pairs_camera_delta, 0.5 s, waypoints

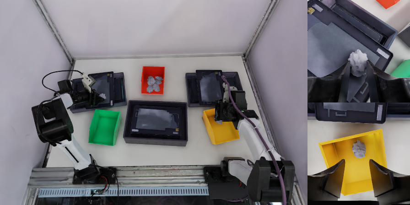R 337 63 953, 2 -10 99, 100 -3 -2, 52. L -296 -30 1066, 69 -26 67, 68 56 -48, 32. Camera 953, -3 -52 -85

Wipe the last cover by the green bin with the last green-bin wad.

R: position x=+0 y=+0 z=+0 rotation rx=-0.2 ry=+0.1 rz=-0.1 grip=+1 | L: position x=-5 y=+2 z=-20 rotation rx=+4.0 ry=-2.4 rz=+0.7 grip=-20
